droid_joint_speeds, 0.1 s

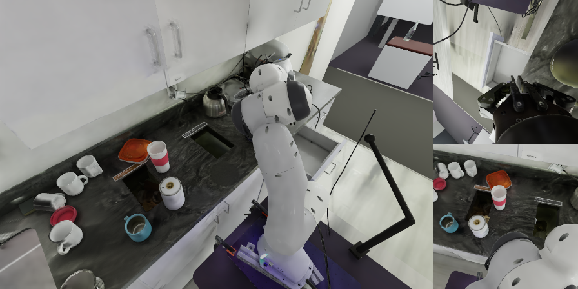R joints 1 34 -62 -105 7 117 8, 300 -520 137, -39 -13 -91, 86 31 -41, 14. Camera -20 357 862, 49 -47 -73, -69 -72 0

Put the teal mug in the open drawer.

[0.64, -0.88, -0.07, -0.32, -0.46, -0.09, 0.09, 0.78]
